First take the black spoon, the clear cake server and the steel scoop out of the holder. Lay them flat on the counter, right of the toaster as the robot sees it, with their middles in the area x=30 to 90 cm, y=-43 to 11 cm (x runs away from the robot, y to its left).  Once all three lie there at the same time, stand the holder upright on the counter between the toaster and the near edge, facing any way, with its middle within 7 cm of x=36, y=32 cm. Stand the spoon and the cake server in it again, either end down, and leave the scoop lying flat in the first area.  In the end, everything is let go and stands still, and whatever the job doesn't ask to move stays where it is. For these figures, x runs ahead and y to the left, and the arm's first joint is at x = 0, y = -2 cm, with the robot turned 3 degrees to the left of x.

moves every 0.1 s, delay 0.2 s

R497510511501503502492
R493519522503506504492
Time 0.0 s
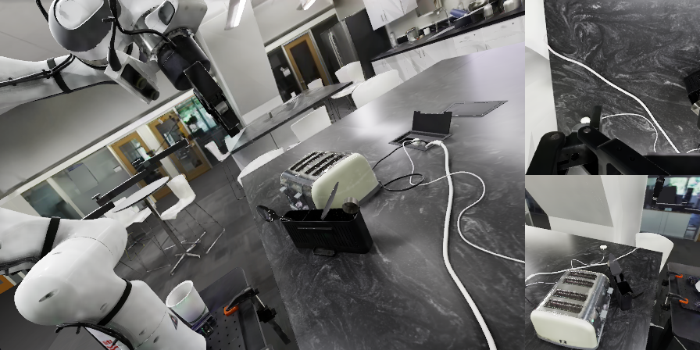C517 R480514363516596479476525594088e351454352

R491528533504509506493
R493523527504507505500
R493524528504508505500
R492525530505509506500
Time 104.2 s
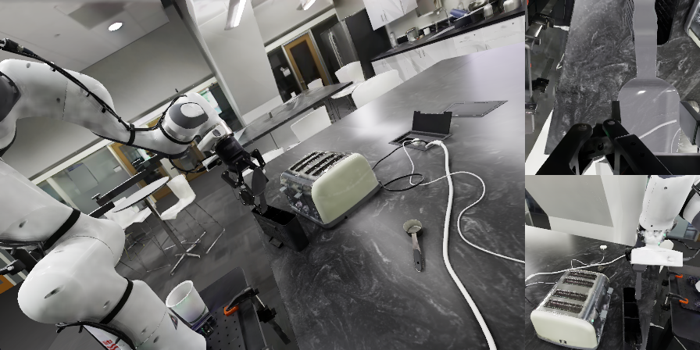C517 R462564430522591465586499551057e380449370

R499503529496499500490
R498503529496499501490
R496504529497499501490
R495504528497499501490
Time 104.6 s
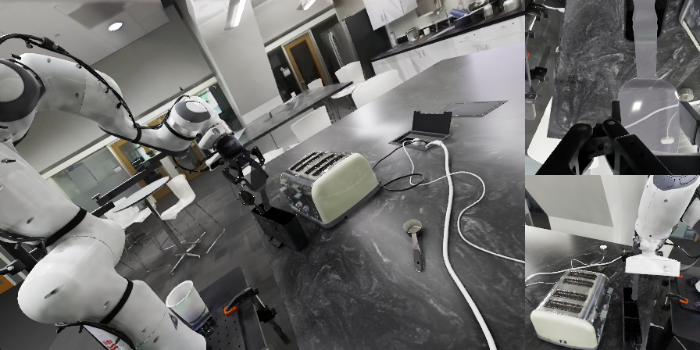C517 R463563435526586457587498550057e388450373

R494504528497498501490
R493505528497498502490
R493505525498498503490
R493506522499498504490
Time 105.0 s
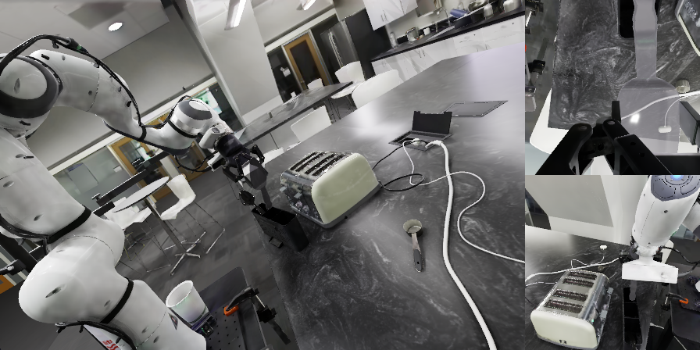C517 R463562438529583452587498549057e393451376

R494507519501498504490
R494507517501498504490
R493507516502498504490
R493506516502498504490
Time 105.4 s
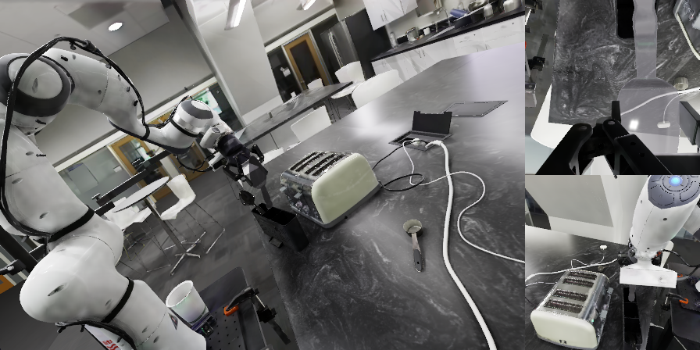C517 R463562440530581450587498549057e397452377

R493505514502498504490
R495504510501499503490
R497503505
R498502502
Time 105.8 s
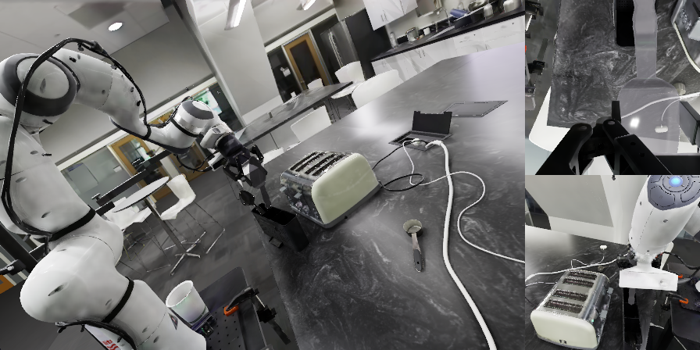C517 R462563443529582451586499550057e399453378

hold
R499499498
R499498498
R499498498
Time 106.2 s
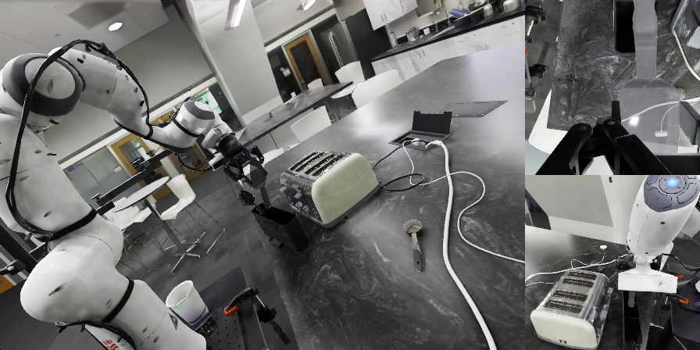C517 R462564444528583452586500551057e400453379

R499498498
R499498498
R500498498
R500498499
R500498499
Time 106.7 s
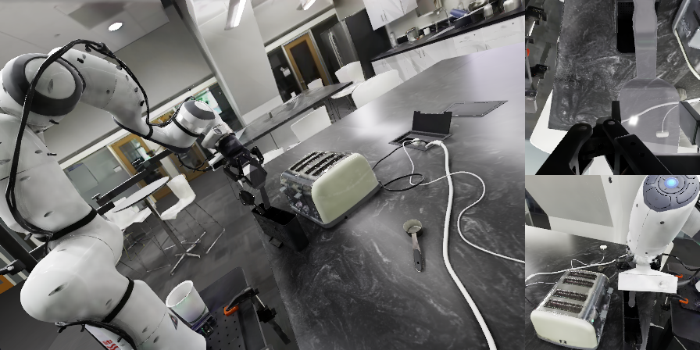C517 R462564444527583452587501550057e400453379

R500498499
R500499499
hold
hold
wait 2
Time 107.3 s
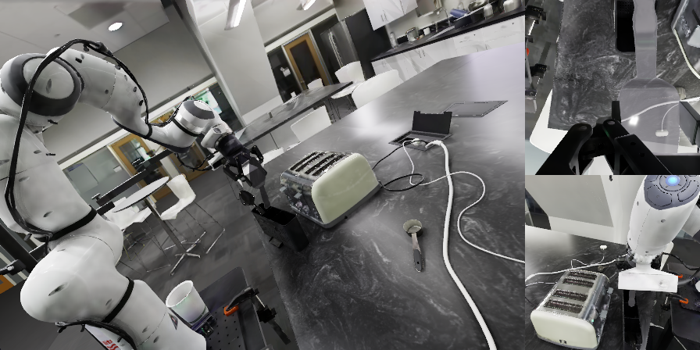C517 R462563444528583452586500550057e400453379

hold
R499516501
R498530503
R497540506
R499550511
R501555514
R501554515
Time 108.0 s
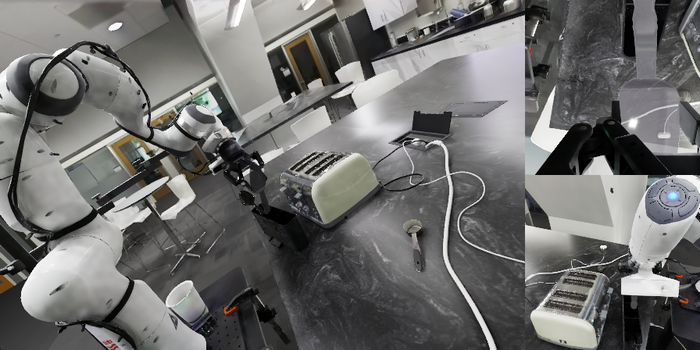C517 R460568443527582450586502551057e402454380

R502543514
R502537514503501499490
R503531514503501498490
R504528514503501498490
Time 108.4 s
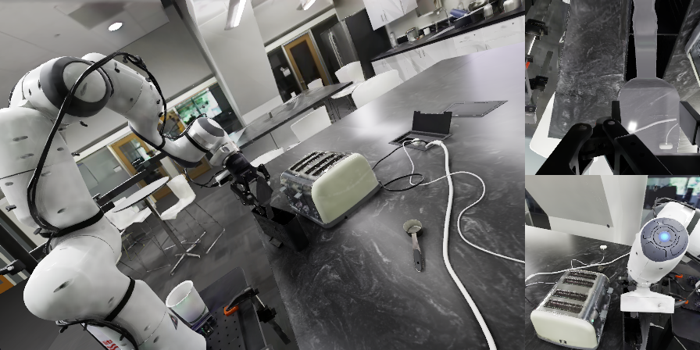C517 R458580444527582450586503551057e410458383

R504526514503501498490
R504524514503501498490
R504522514503501498490
R504520514503500498490e509510513
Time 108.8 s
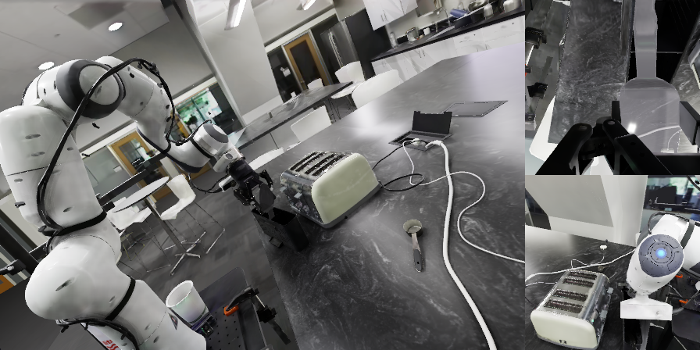C517 R458586445527582449586503551057e414460386

R504519514503500498490e507509513
R504519514503500498490
R504517513503501498490
R504515512503501498490
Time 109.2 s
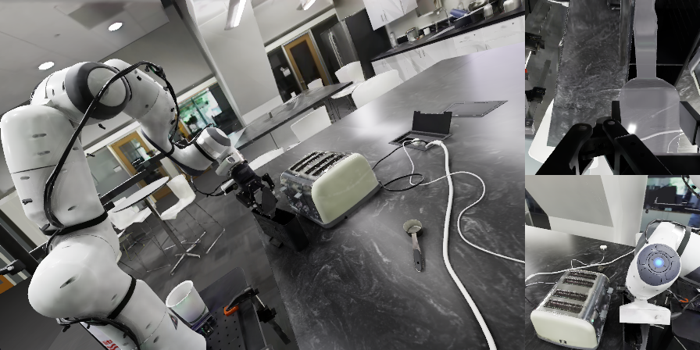C517 R458590445527582449586503551057e415462388

R505513511503501498490
R505511511503500498490
R505510511503500498490
R505510511503500498490
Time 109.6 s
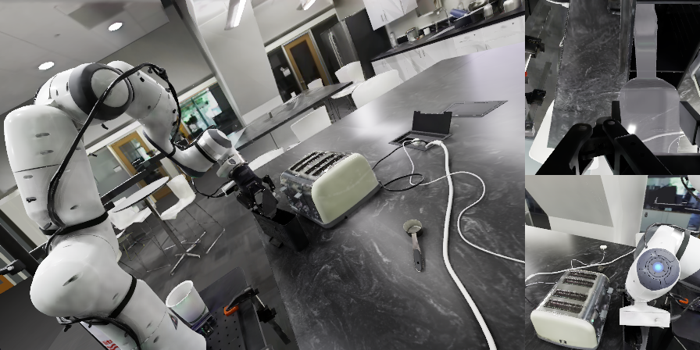C517 R457591446527582449586503550057e415462389

R504509509
R503507506
R501504503
hold
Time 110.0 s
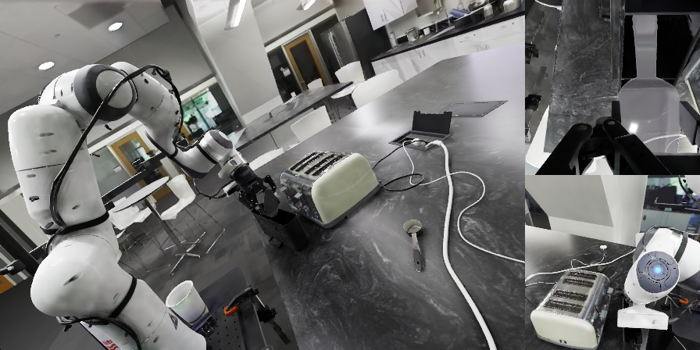C517 R459593448528583451586501551057e416463390

hold
hold
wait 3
R499498500500500500523
R499497500500500500523
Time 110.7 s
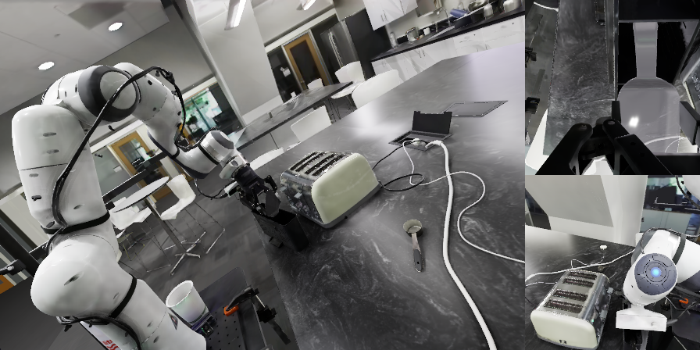C517 R459594449528583451586500550057e417464390

R495484508500500500523
R490472515500500500517
R486459521500501500507
R482449522
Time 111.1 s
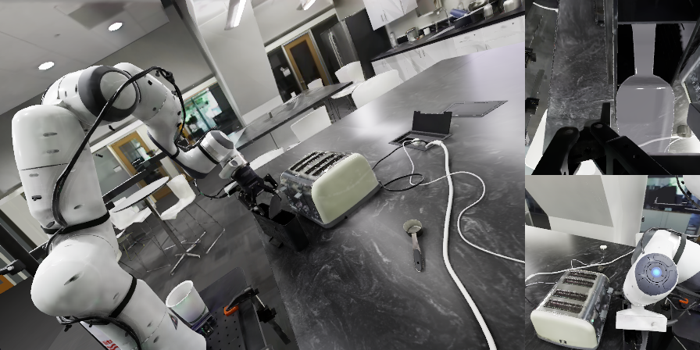C517 R459593450529583452586500551077e417464390

R481444521
R481442521e475489500
R486457512497499502500e480491500
R491471503497499503500
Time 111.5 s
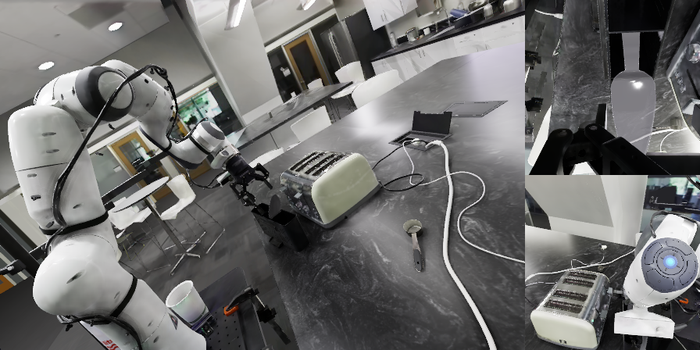C517 R455582459529583453587497550080e414463391

R496484495497499503500
R499491491497500503500
R499493491497500503500
R498493492497500503500
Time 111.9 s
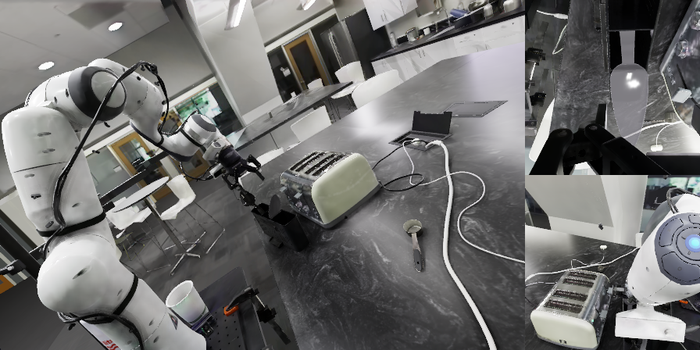C517 R452575463530583454586497550080e410461391

R497492494498500502500
R498493497
R499495498
R500497499
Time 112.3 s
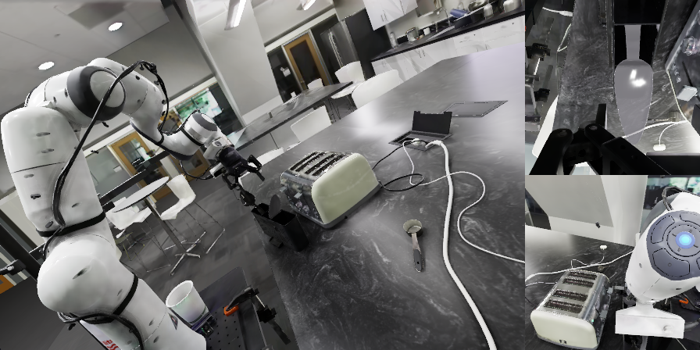C517 R452574461528583452587500550080e410461391

hold
hold
R500502499
R500502500
